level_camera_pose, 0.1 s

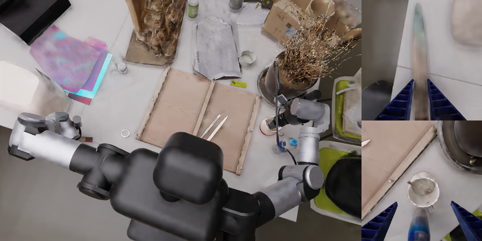R 478 1174 320, -8 98 17, 90 0 43, 102. L -567 1302 259, -34 94 2, 8 0 100, 27. Camera 1318, 0 96 26, 100 0 0
R619793330492598517590500543102 L358826315466594502508500600027

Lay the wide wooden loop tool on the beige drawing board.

R619793330492598517590500543103 L358823315466594503507500600000
